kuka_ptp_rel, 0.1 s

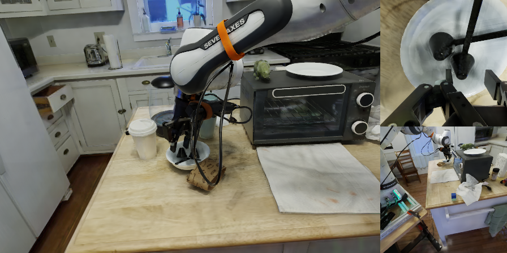R joints 4 58 5 -65 6 132 3, 795 144 51, 14 20 -97, -2 98 19, 46. Camera 298 471 424, 71 -53 -46, -63 -78 -7

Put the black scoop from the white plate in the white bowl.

PTP_REL {A1 -0.22, A2 -1.56, A3 0.01, A4 -0.85, A5 0.12, A6 -0.69, A7 -0.08}
GRIP(48.2)
